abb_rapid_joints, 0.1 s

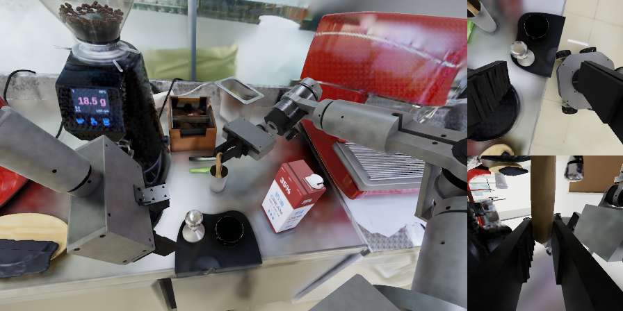R joints -5 71 -104 -45 -85 125 20, 569 -253 146, -34 94 7, -94 -34 0, 17. L joints -29 79 -18 -100 -92 74 -20, 402 -51 206, -5 -43 -90, -99 11 0, 72. Base. Head -30 48. Camera 210 -26 574, 57 -42 -71, -48 -87 14
T_ROB_R: MoveAbsJ [-5.1,70.9,-104.2,-44.8,-84.9,124.6,19.6], vmax, fine, tool0;
T_ROB_R: g_MoveTo 17.4;
T_ROB_L: MoveAbsJ [-28.9,78.6,-18.1,-99.9,-91.7,74.3,-19.5], vmax, fine, tool0;
T_ROB_L: g_MoveTo 71.7;
Set_base [0.0,0.0,0.0];
Set_head [-30.0,47.9];

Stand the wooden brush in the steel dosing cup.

T_ROB_R: MoveAbsJ [-5.2,71.0,-104.2,-44.1,-84.9,124.6,20.0], vmax, fine, tool0;
T_ROB_R: g_MoveTo 45.1;
T_ROB_L: g_MoveTo 72.0;
Set_head [-29.9,48.0];
